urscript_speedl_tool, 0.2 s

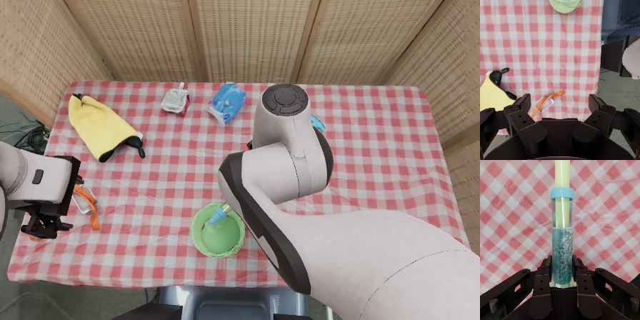R 76 668 231, 2 100 0, 70 -1 -72, 26. L -340 548 115, 0 100 0, -3 0 -100, 85. Camera 861, 1 93 36, 100 -1 0

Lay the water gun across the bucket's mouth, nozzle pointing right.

speedl(in_tool([-0.057, -0.002, -0.001, 0.00, -0.03, -0.72]), a=5) # right
rq_move(255) # right
speedl(in_tool([0.000, 0.000, 0.000, 0.00, 0.00, 0.00]), a=5) # left
rq_move(0) # left
